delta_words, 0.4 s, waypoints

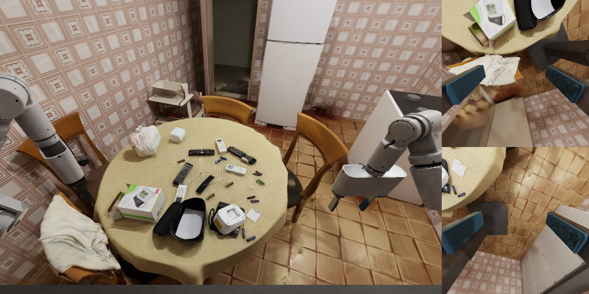R 424 581 347, 1 100 -2, 100 -1 0, 94. L -424 483 349, 2 100 -7, 76 -6 -65, 94. Base. Camera 879, 0 66 75, 100 0 0

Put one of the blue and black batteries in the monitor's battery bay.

R tipaway 0 L right 0 tipaway 0 B518490510
